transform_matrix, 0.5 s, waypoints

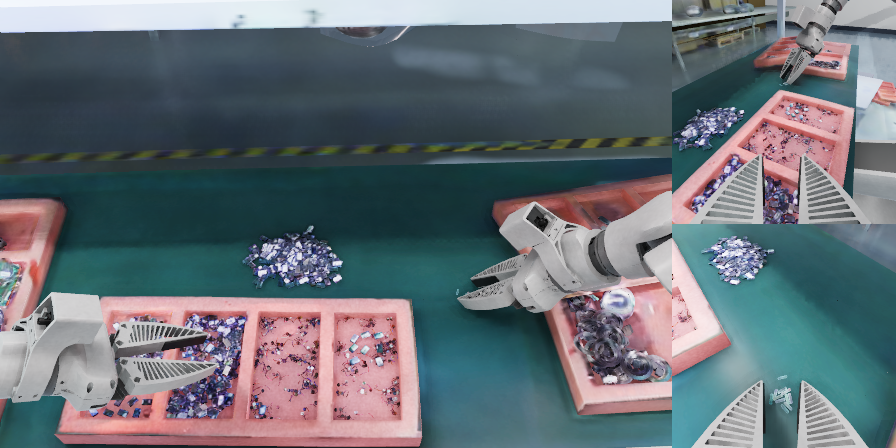R 537 -175 25, 35 47 -81, 80 -59 1, 37. L 391 220 116, 32 -78 -53, -92 -38 1, 38. Camera 10 46 796, 66 -1 -75, -3 -100 -1
right matrix: 0.478 0.805 0.352 0.537 0.653 -0.593 0.470 -0.175 0.587 0.005 -0.809 0.025; gripper: 0.037
left matrix: 0.209 -0.924 0.322 0.391 -0.490 -0.383 -0.783 0.220 0.847 0.006 -0.532 0.116; gripper: 0.038

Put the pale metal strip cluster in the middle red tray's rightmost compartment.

right matrix: 0.480 0.804 0.350 0.536 0.654 -0.594 0.469 -0.175 0.585 0.004 -0.811 0.017; gripper: 0.038
left matrix: 0.208 -0.924 0.321 0.391 -0.490 -0.383 -0.783 0.220 0.847 0.005 -0.532 0.116; gripper: 0.040
